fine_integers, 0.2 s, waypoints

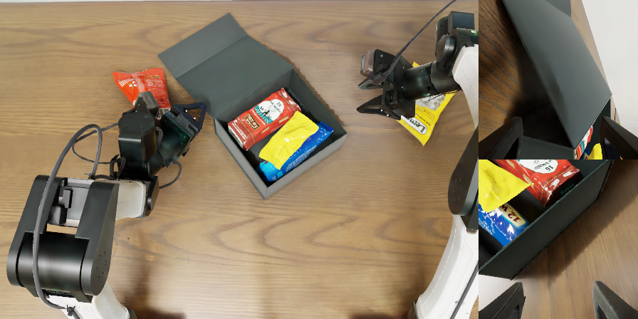R 450 -196 108, 11 70 -71, 99 -16 -1, 47. L 425 132 85, 76 -49 -42, 23 -41 88, 51. Camera 37 30 917, 33 2 -94, 0 -100 -2
45034,-19604,10838,-19227,-16253,-7805,4664,42501,13185,8456,19395,7902,7655,5078

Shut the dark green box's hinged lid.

45019,-19505,10773,-19223,-16277,-7750,4546,43301,13186,7656,18582,9519,7479,4988
